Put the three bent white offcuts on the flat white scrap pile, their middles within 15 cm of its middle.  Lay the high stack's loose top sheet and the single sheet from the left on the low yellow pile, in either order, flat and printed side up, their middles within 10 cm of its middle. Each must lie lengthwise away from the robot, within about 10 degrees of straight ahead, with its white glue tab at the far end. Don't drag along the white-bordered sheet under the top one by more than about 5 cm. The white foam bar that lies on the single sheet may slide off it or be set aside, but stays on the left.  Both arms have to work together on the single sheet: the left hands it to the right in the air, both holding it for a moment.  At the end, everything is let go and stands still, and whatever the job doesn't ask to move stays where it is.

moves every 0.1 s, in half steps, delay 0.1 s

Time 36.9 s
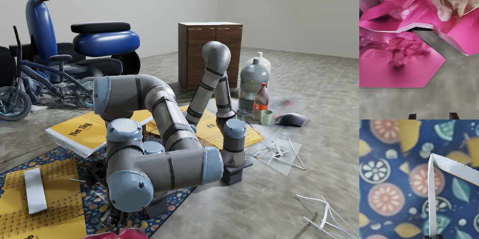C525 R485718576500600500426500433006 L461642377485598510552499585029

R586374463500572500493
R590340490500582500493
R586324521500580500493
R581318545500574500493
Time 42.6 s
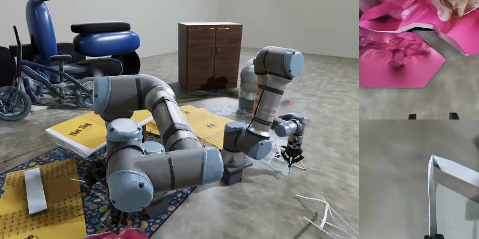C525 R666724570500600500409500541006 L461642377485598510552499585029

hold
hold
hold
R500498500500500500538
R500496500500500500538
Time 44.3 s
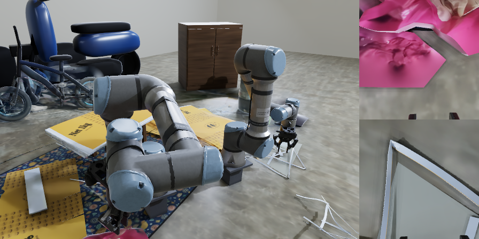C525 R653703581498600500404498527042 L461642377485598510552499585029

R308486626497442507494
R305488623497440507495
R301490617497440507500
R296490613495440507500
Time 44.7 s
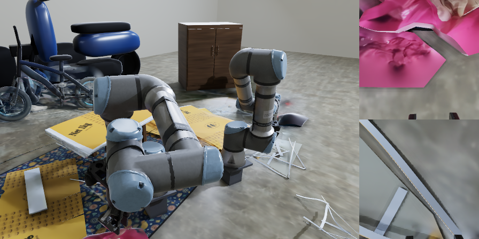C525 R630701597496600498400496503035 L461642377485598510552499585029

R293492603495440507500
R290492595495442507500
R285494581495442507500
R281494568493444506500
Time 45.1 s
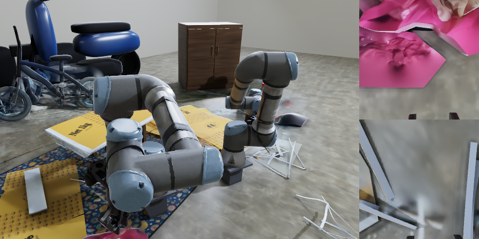C525 R606700611494600495403493479034 L461642377485598510552499585029

R275496551493444506500
R270496538494444504500
R265498517494446504500
R263498501494448504500
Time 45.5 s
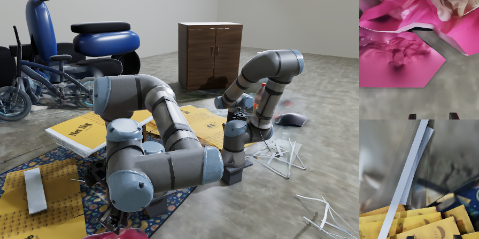C525 R579699618493599491411489457034 L461642377485598510552499585029

R266500483495450502500
R269502469495452502500
R274502451497456501500
R277504438497458501500
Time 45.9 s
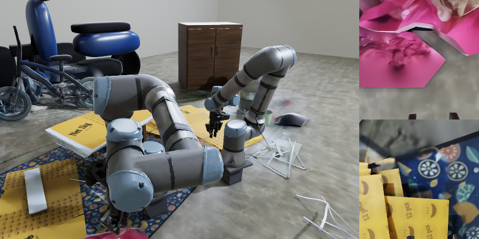C525 R551699617494599487422487439034 L461642377485598510552499585029

R279506423499460502500
R281508413499462502500
R282510403500462500500
R285510397500464500500
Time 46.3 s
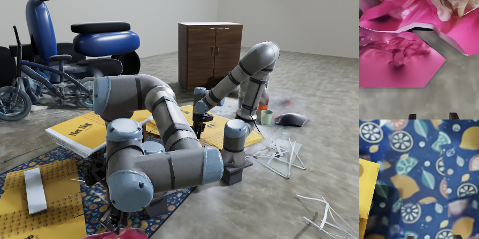C525 R525699609496599485433486427034 L461642377485598510552499585029

R289512391500466500500
R294514386500468500500
R298516381500468500500
R299516377500470500500
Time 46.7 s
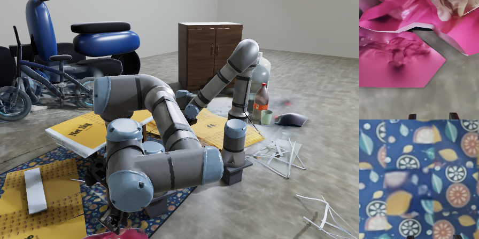C525 R500701597498599485445486418034 L461642377485598510552499585029

R299518373500470500500
R299520371500470500500
R300520369500470500500
R303522368500472500500
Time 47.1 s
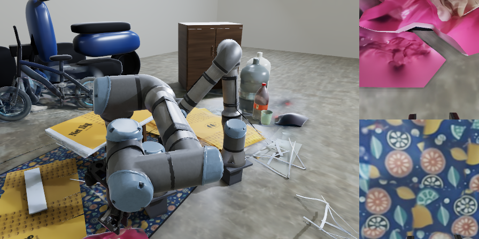C525 R475702583500599485456486411034 L461642377485598510552499585029

R306522365500472500500
R309522364500472500500
R309524364500472500500
R309524362500474500500
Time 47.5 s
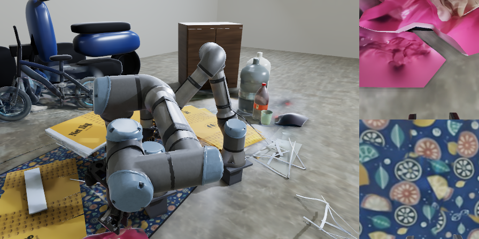C525 R452704567502599485466486407034 L461642377485598510552499585029

R309524362500474500500
R310524360500474500500
R355520393500480500500
R403516425500486500500
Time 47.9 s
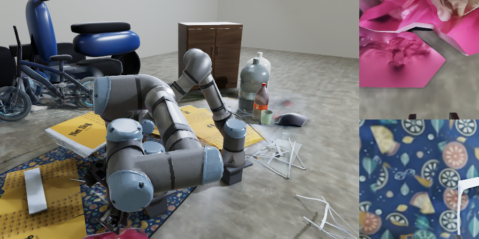C525 R426707549503599485478486403034 L461642377485598510552499585029

R444512456500492500500
R473508476
R487506489
R494506493
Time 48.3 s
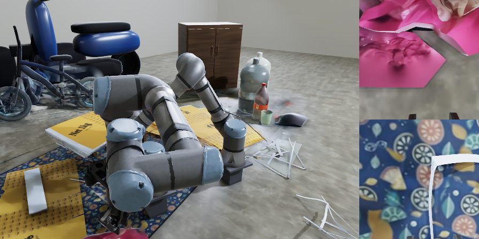C525 R420708544504599485481486403034 L461642377485598510552499585029

R497504497
hold
hold
hold
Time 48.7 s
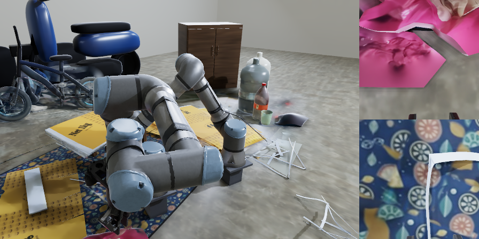C525 R419709544504599485481486403034 L461642377485598510552499585029

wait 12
R503542493
R505584487
R509626482
R513656477499500497500
R513644479
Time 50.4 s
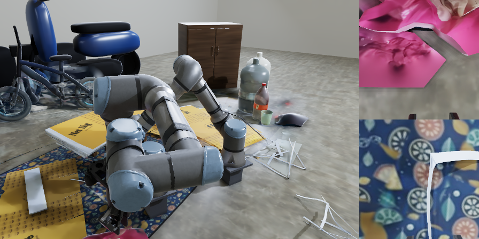C525 R419716543503599485481486403034 L461642377485598510552499585029

R512626481
R510594487
R508568490
R506546491
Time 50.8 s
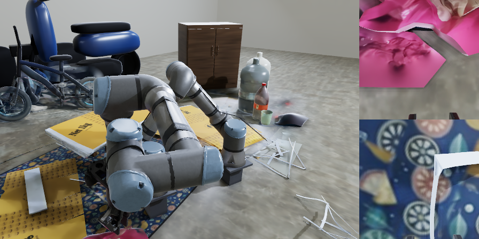C525 R420731541504599485481486403034 L461642377485598510552499585029

R505532493
R504522495501500498492
R503518497501500498492
R503514497501500498488
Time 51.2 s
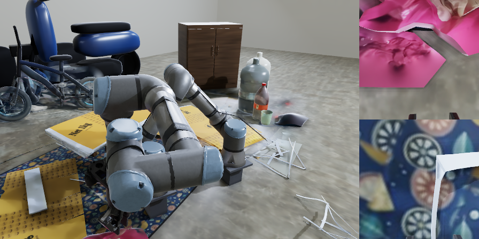C525 R420735540504599485481486403034 L461642377485598510552499585029

R503510497501500498488
R503508499500500500472
R503508499500500500474
R503506499500500500477
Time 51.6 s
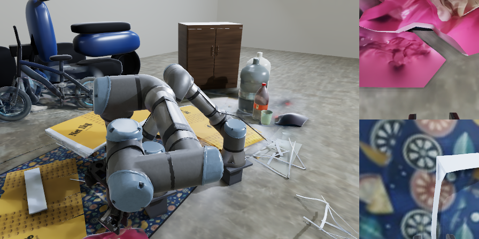C525 R421735540504599485481486403022 L461642377485598510552499585029

R503506499501500498478
R503504499501500498489
hold
R502488501
